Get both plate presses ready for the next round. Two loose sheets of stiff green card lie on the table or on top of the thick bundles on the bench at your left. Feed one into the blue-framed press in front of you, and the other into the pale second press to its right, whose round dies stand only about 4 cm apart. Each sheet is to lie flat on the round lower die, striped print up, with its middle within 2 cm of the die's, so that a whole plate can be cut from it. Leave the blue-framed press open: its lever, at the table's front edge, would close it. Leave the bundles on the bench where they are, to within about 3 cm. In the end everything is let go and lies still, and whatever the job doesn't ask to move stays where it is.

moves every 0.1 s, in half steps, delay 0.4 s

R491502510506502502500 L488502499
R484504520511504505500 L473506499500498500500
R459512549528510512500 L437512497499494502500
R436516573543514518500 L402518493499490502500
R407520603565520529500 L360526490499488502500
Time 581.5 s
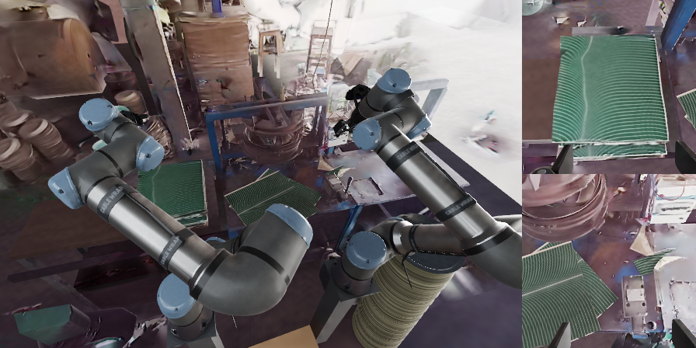C544 R583643452490588546597499524088 L401644410491588547597498523088

R382522623583524536500 L328534485499486502500
R369516619595528545500 L304538480501484502500
R364510607602530551500 L291538476503484505500
R367508573603530556494 L283538472505484505500
R377504544597528554494 L282538470505484505500
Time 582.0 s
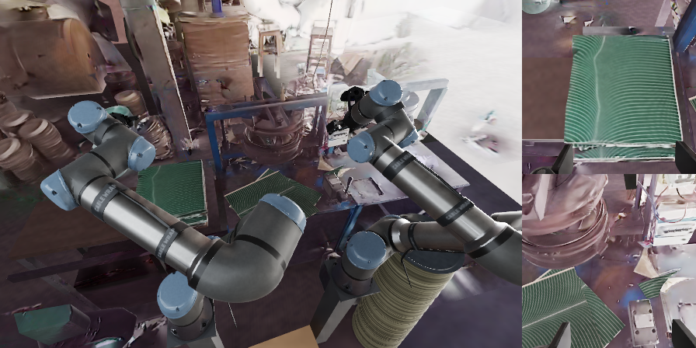C544 R576644461487578561598501519088 L390646409489588547597499526088

R403504520580524547494 L333530474503488503500
R403520489573526552486 L333530474505488504500
R404534465566528554492 L329530473505488504500
R424536460550522545492 L365524479506490502500
R419568432538526550484 L349526474506490502500
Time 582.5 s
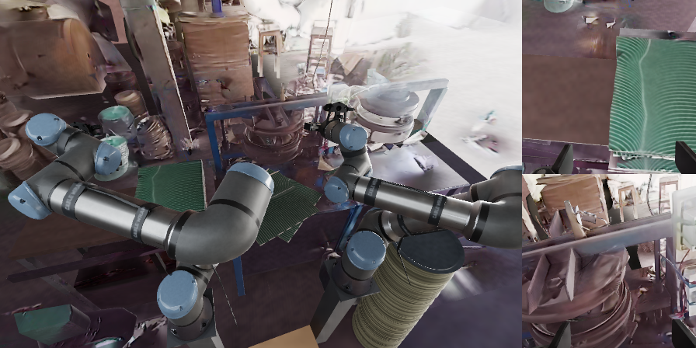C544 R557645476484539591598516510085 L359652406483587546594500534088

R413596409529528554491 L338528471508488502500
R411624388517526557484 L316530467507488504500
R411640373508522558484 L298534464509486505500
R416652364502516559484 L305532464509488505500
R421656359500510558485 L313532464509488505500
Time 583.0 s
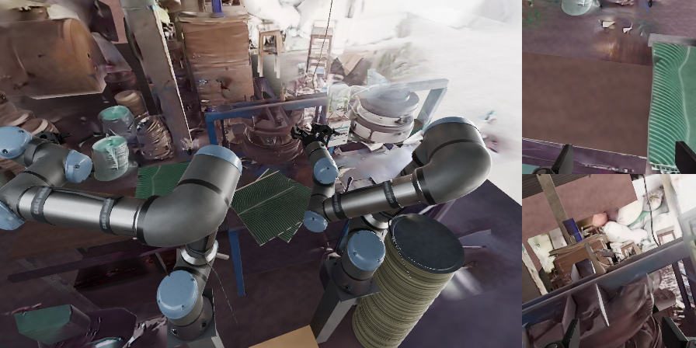C544 R543648474490507599593536507074 L336656402480586548592500539088

R424656356500506558484 L350526470508490502500
R427654355501502556486 L384520478506492502500
R431654354501500556485 L423512485504496501500
R433652352501498556486 L455508491
R436654351499498556490 L474504495
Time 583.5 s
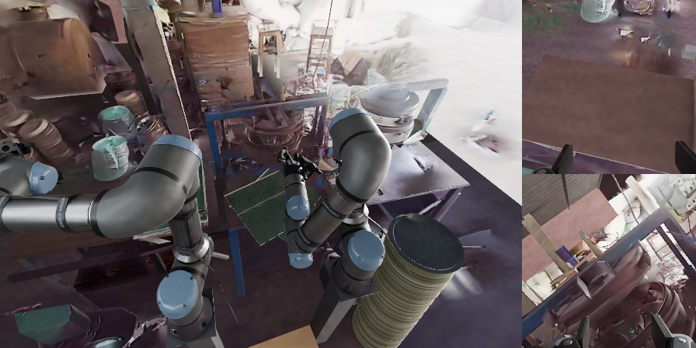C544 R530668456500500600579561500055 L308661398475583550589500545088

R436654351499496556491 L488500497
R438656352499496556500 L494500498
R440656350499496556500 L496498499
R442656351499496556500
R442656351499494556500
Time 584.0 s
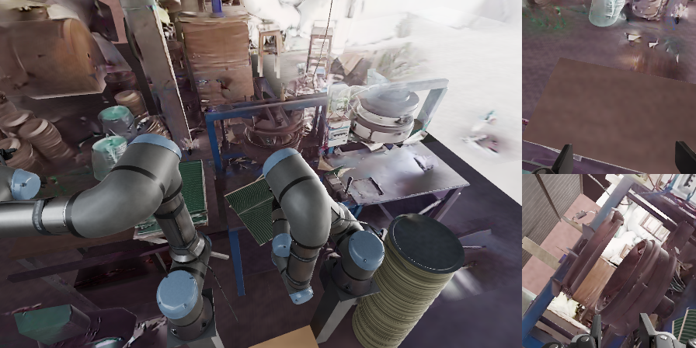C544 R520689436500500600560580500037 L297663395473582551588499547088

R444656351499494556500
R445656349499494556500
R450646359498494551500
R453634371497494547500
R465606397498494537500
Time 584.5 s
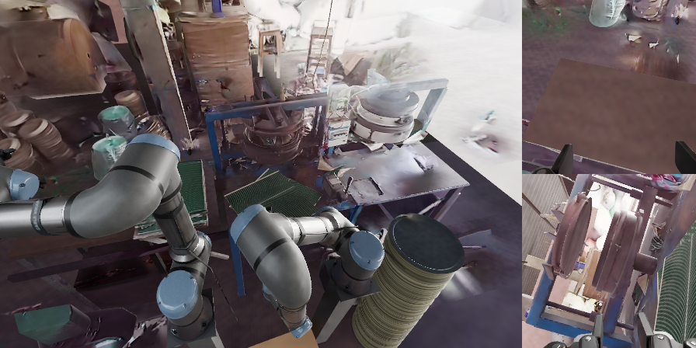C544 R509714412498500600532595500034 L296663395473582551588499547088

R473582420498496529500
R484554448499496518500
R490532468501498511500
R494516484
R496508491
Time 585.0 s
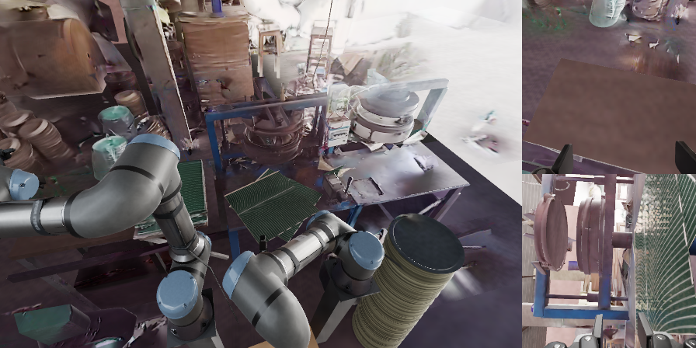C544 R502735392495501600506600500034 L296663395473582551588499547088

R499504496
hold
hold
hold
hold
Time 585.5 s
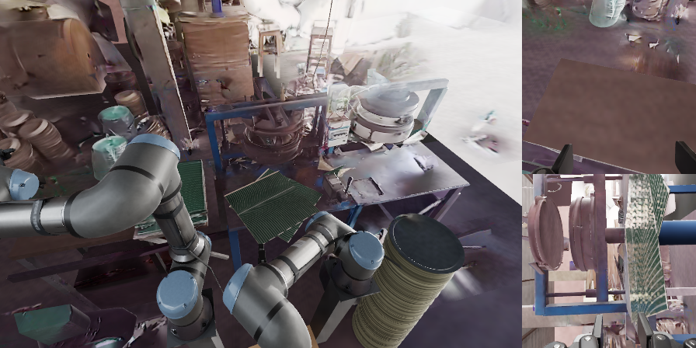C544 R500740387494500600500600500034 L296663395473582551588499547088

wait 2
R499510502
R499520502
R500546508
R498570514
R498578531
R498578545
R495560561
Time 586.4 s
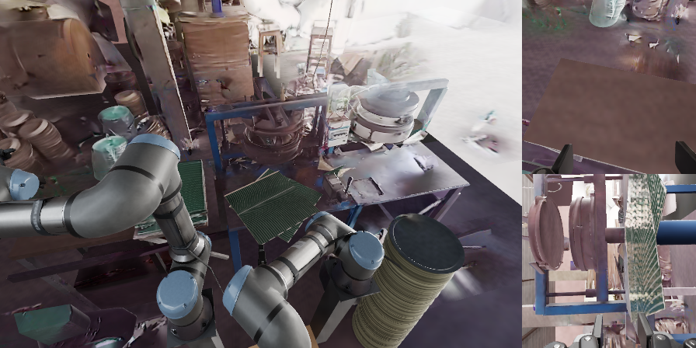C544 R500741386494500600500600500034 L296663395473582551588499547088

R496544574
R495526577
R497516578
R497508570
R497504562
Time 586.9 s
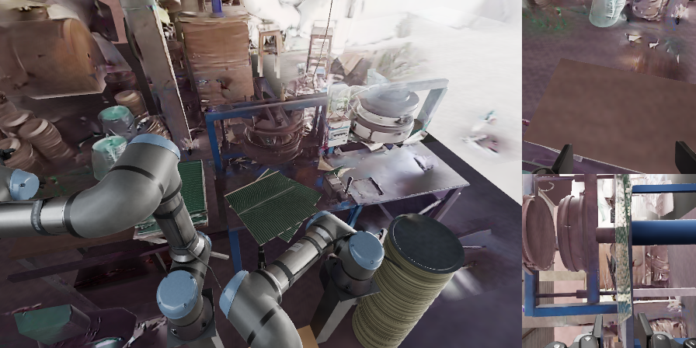C544 R500751390493500600500600500034 L296663395473582551588499547088

R498502543500500500466
R498500529500500500466
R500498516500500500466
R502498509
R501498504500500500480
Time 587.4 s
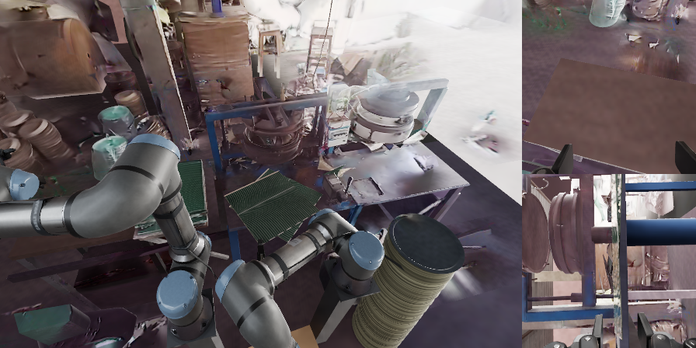C544 R499754402494500600500600500034 L296663395473582551588499547088

R501498504500500500495
R501488502
R499478502
R500456500
R498436499
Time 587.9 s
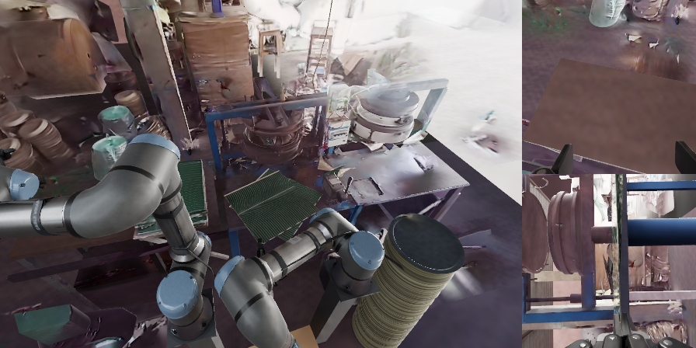C544 R499754404493500600500600500003 L296663395473582551588499547088

R498434499
R499438498
R501456498
R501472498
R501484498
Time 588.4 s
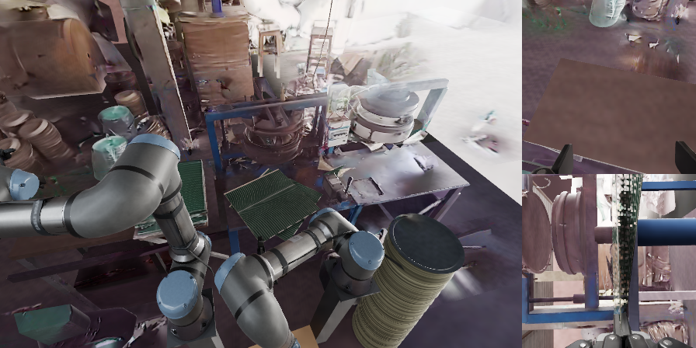C544 R499749405493500600500600500003 L296663395473582551588499547088

R501492498
R499496498
hold
hold
hold
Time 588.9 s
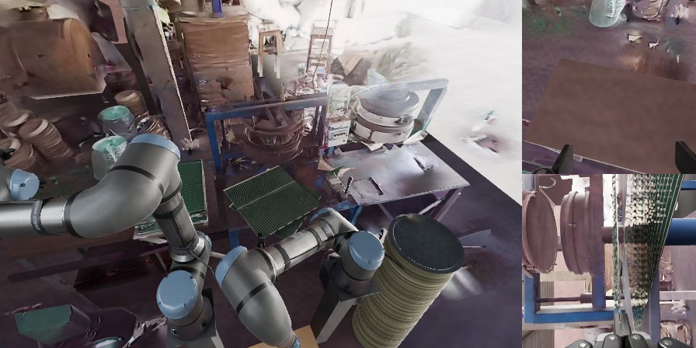C544 R499743405493500600500600500003 L296663395473582551588499547088

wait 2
R504496495498506499498
R508492488500510500498
R520474474500524500498
R528456460500534500498
R539424457500542500498
R545396459500544500498
R549360482500538500498
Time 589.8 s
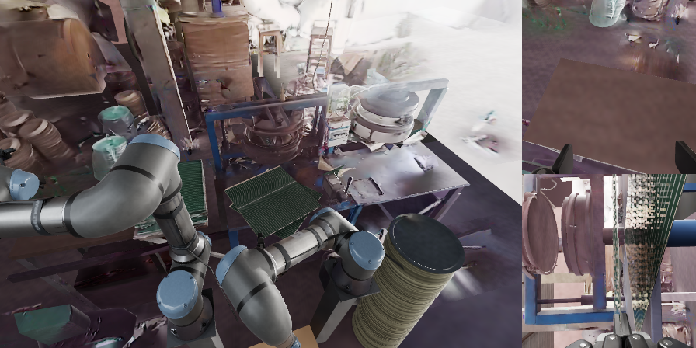C544 R499742404495500600500600500003 L296663395473582551588499547088

R549334503500530500498
R555316532500524500498
R560308554500518500498
R573312574500520500498
R585320588500524500498
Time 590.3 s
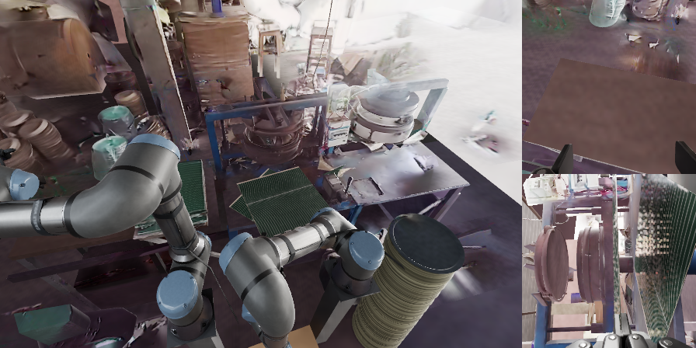C544 R505730398515500599500600500003 L296663395473582551588499547088

R608342603500532500498
R626362612500540500498
R647392618500550500498
R663414621500556500498
R676436620500558500498
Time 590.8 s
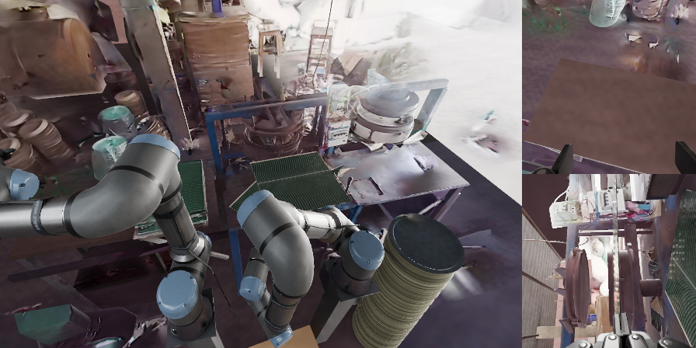C544 R514702406526500597500600500003 L296663395473582551588499547088

R685450618500560500498
R690464614500558500498
R693472610500556500498
R697480605500552500498
R700484600500548500498
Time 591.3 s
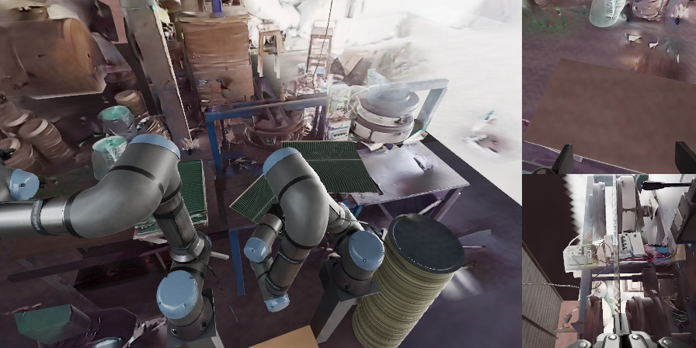C544 R535686423549500587500600500003 L296663395473582551588499547088

R704488595500540500498
R707492591500536500498
R709496586500528500498
R709500584500520500498
R710504580500512500498
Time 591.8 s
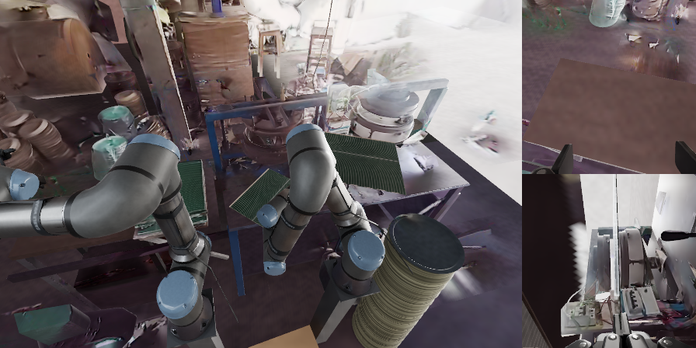C544 R564682440572500570500600500003 L296663395473582551588499547088

R710506580
R708510579500496500498
R706512581500490500498
R689514574500484500498
R672516569500480500498
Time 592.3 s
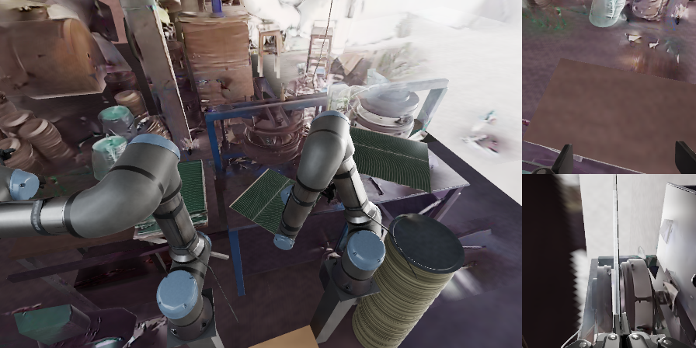C544 R591681452580500560500600500003 L296663395473582551588499547088

R635514552500480500498
R601512539500482500498
R566508525500488500498
R538506513498492499498
R521504506
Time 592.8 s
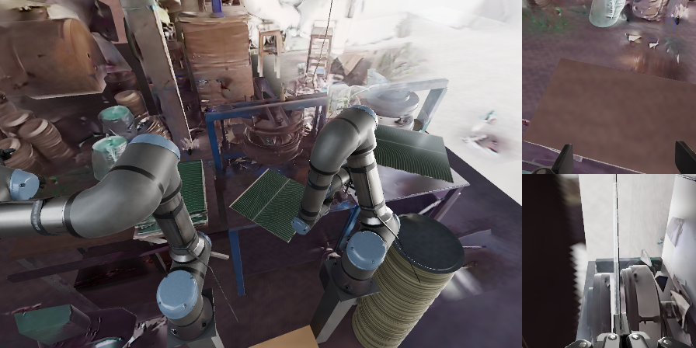C544 R623683466577500564500600500003 L296663395473582551588499547088

R512502501
R506502500
R504502499
hold
hold
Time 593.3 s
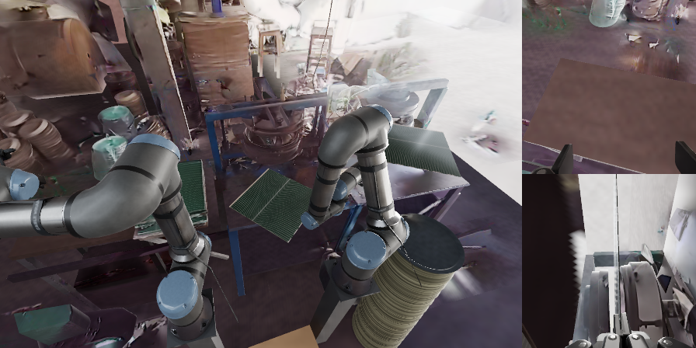C544 R633684470573500568500600500003 L296663395473582551588499547088

hold
hold
hold
R507500504
R514502508500496500498
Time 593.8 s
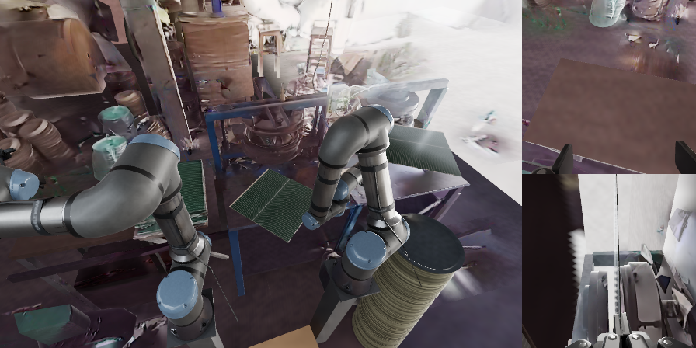C544 R634685470573501569500600499003 L296663395473582551588499547088

R531502517500492500498
R545504523501486498498
R562504530501480498498
R571502535500474500498
R575500536502470501498
R575500536502468501498
R571500535502466501498
R569500534500466500498
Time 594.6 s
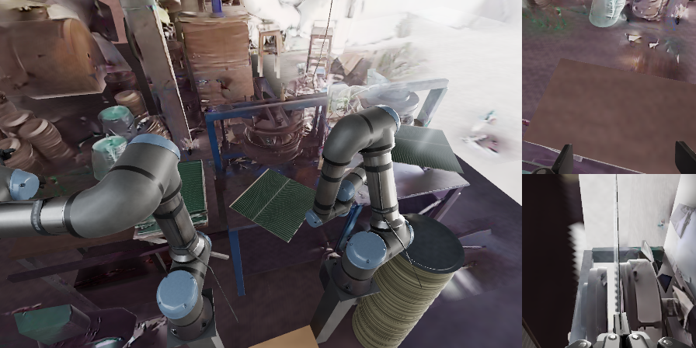C544 R639685473569500572500600499003 L296663395473582551588499547088

R566500533500464500498
R563498534500464500498
R562498538500464500498
R559498542500462500498
R561498548500460500498
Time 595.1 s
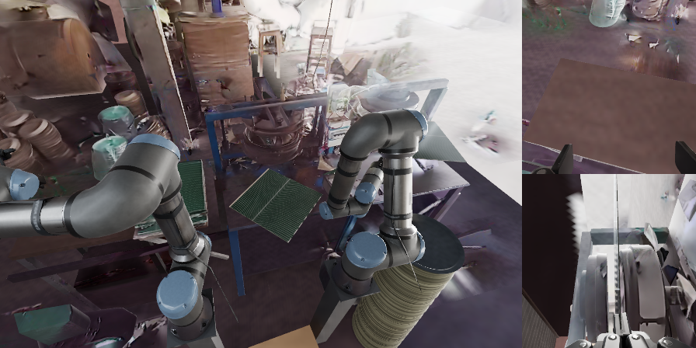C544 R649685478558500582500600500003 L296663395473582551588499547088

R561498557500460500498
R563498572500456500498
R565498587500454500498
R561498607500454500498
R558498620500456500498
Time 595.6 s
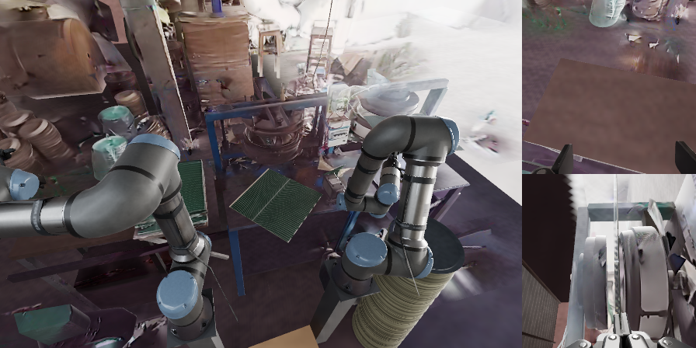C544 R658685484541500591500600500003 L296663395473582551588499547088

R548498626500462500498
R537498627500466500498
R527498624500472500498
R520498620500476500498
R514498612500478500498
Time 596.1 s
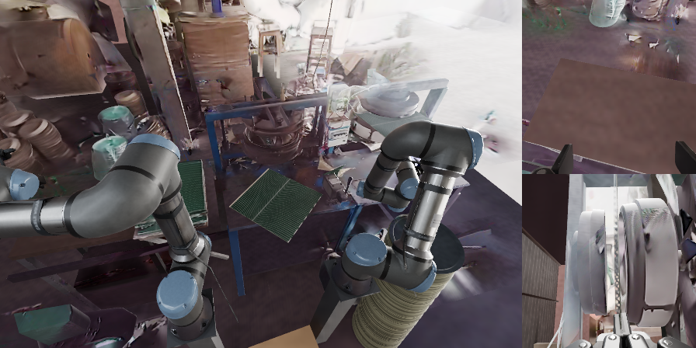C544 R668685499517500599500600499003 L296663395473582551588499547088

R510498605500482500498
R506498595500484500498
R505500587500486500498
R502506575500488500498
R501512565500490500498
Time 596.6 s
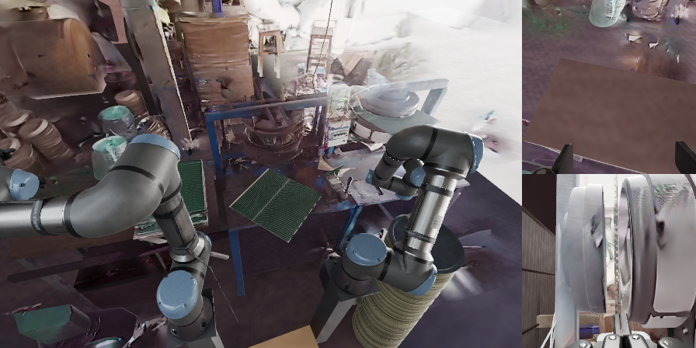C544 R672685515503501600500600499003 L296663395473582551588499547088

R499522548502492501498
R499530533
R498530520
R497528512
R498520508
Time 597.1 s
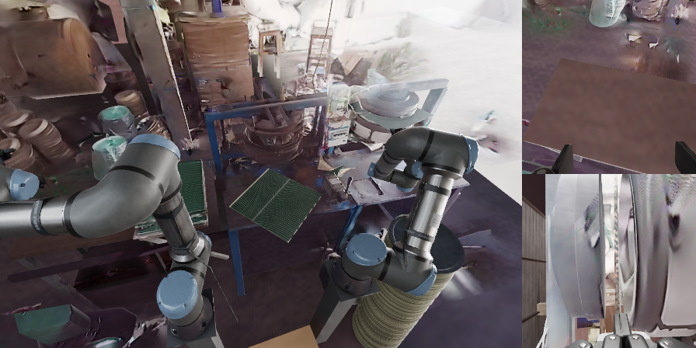C544 R673686529495501600500600499003 L296663395473582551588499547088

R496512505
R497506503
R497502503
hold
hold
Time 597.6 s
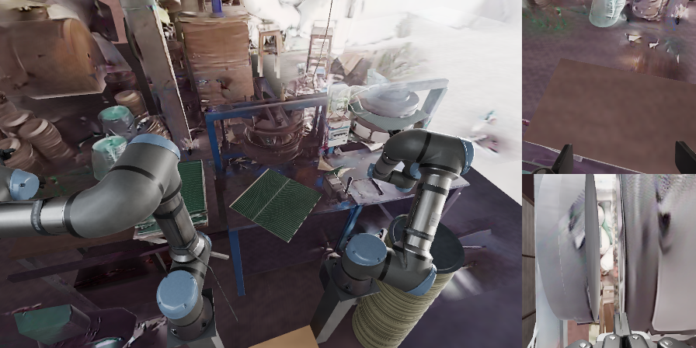C544 R673691532494500600500600500003 L296663395473582551588499547088

hold
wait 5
R501500498500500500518 L512506508499502502500
R501500498500500500518 L523510513499506502500
R501500498498500499518 L560522531497514503500
R501500498498500499518 L591532546496522505500
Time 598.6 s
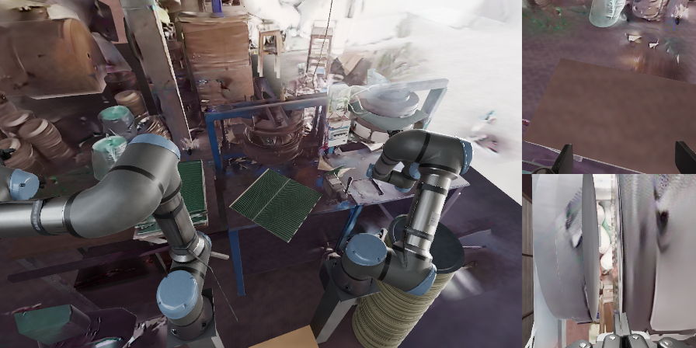C544 R673691533493500600500600500003 L296663395473582551588499547088

R502500484498500499505 L629546565496530507500
R504498472 L659556578495538509500
R505498445 L679562588495542509500
R506496427 L692566591497544510500
R506484404502500499505 L698568593497546510500
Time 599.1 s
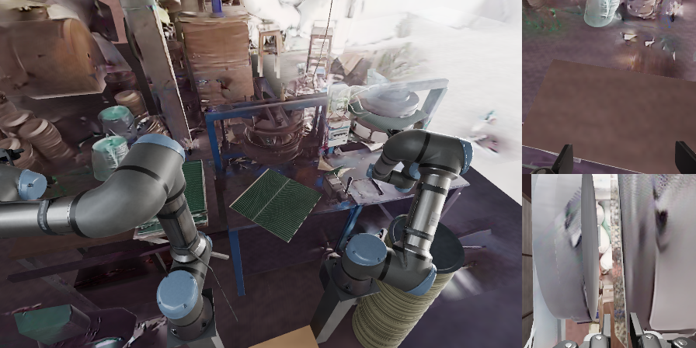C544 R673691533493500600500600500020 L300665397474582551590500544088

R509474388502500499505 L702570594499546510500
R508466396502500499507 L703570592501546511500
R506464410500500500507 L705570591502546509500
R505472437 L706570589504546509493
R503480461 L706568589504544509493
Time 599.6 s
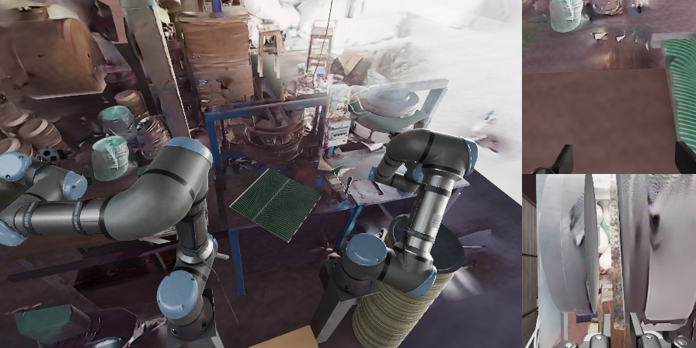C544 R673691526493501600500600499020 L325673410481582554597505525088

R502488478 L708568588506544510488
R501494490 L709568586508542508488
R502498494 L710568582510542509486
L711566578512542510490
L714566575512542510487
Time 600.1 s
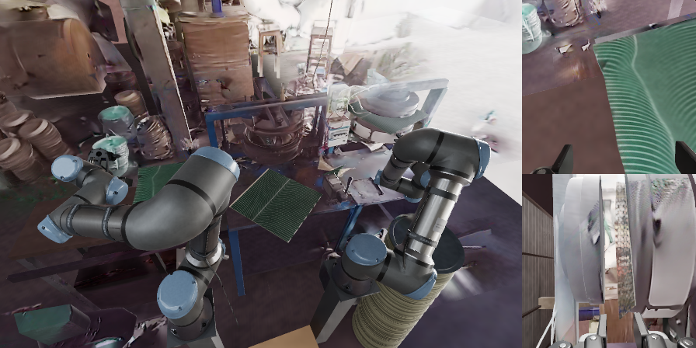C544 R674687512493501600500600500027 L358685425491581558599511500086

L714564573514540508490
L718564567514540508487
L719562564516540509490
L721560558518540509487
L722560552518538509490
